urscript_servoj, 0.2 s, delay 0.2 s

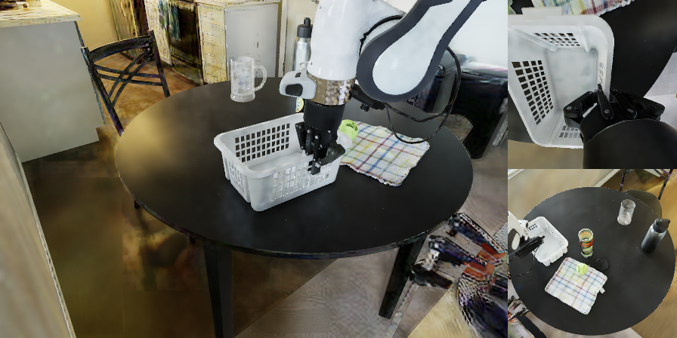R joints 7 11 15 -143 -15 157 -46, 449 191 81, 8 -3 -100, -99 13 -8, 13. Camera 78 645 461, 65 -51 -56, -61 -79 0
servoj([0.1279, 0.1979, 0.2621, -2.4924, -0.2574, 2.7409, -0.8089])
rq_move(218)

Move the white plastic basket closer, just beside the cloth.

servoj([0.1152, 0.2009, 0.2739, -2.4943, -0.2563, 2.7587, -0.8150])
rq_move(254)
